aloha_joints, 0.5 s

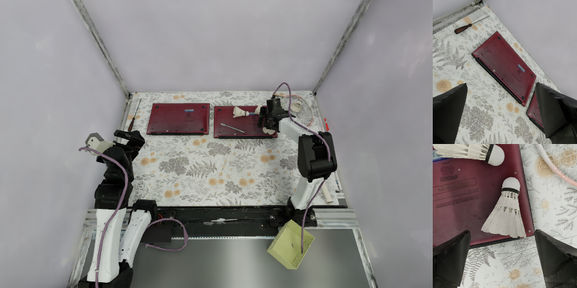R joints 10 105 70 -15 15 16, 449 -251 86, 66 -13 -74, -19 -98 0, 80. L joints -4 28 49 -36 -26 -45, 220 344 314, 90 38 -22, 43 -66 61, 87. Camera -185 6 982, 50 2 -86, 0 -100 -2
[-0.070, 0.482, 0.851, -0.622, -0.451, -0.790, 1.00, 0.177, 1.840, 1.219, -0.265, 0.254, 0.275, 0.92]

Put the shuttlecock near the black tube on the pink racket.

[-0.070, 0.482, 0.851, -0.622, -0.451, -0.790, 1.00, 0.176, 1.914, 1.182, -0.153, 0.257, 0.273, 0.93]
